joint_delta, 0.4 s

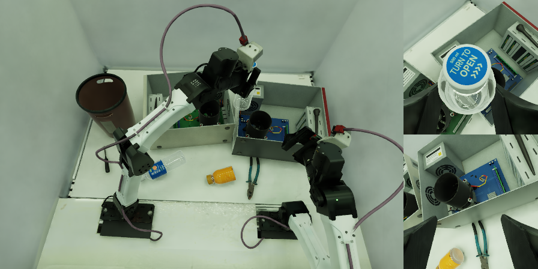R joints 9 29 50 -45 14 34, 209 -293 282, 92 -11 -38, -28 -86 -43, 88. L joints -48 114 131 -38 -3 -2, 384 -110 379, 65 -67 -36, -71 -71 2, 57. Camera -170 11 990, 48 3 -88, 6 -100 0

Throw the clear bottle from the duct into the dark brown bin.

L559417445465471492488
